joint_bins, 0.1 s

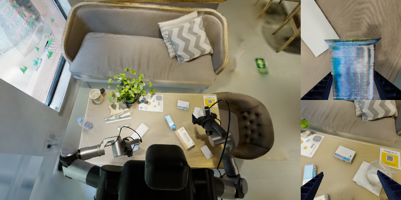R joints 1 -49 -12 -126 -50 61 -86, 436 -320 242, 77 21 -60, 28 -96 2, 103. L joints -26 70 -60 -134 42 63 85, 200 182 63, 9 -23 -97, -93 -37 0, 74. Camera 69 32 1355, 38 1 -92, 3 -100 0

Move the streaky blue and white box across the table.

128 128 128 128 128 128 128 255 125 118 128 129 128 136 133 171
